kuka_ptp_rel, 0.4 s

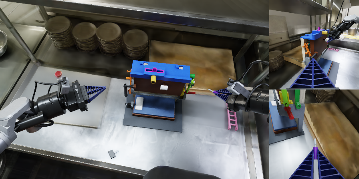R joints -77 -77 72 -74 42 -45 10, 557 -222 147, 45 66 -61, 89 -34 29, 11. L joints -4 85 -12 -99 10 -47 25, 432 238 247, 54 -84 6, -84 -54 0, 0. Camera 95 54 851, 50 10 -86, 19 -98 0

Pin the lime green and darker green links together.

R: PTP_REL {A1 -1.58, A2 11.12, A3 -9.63, A4 14.10, A5 0.25, A6 -18.16, A7 -17.55}
R: GRIP(0.0)
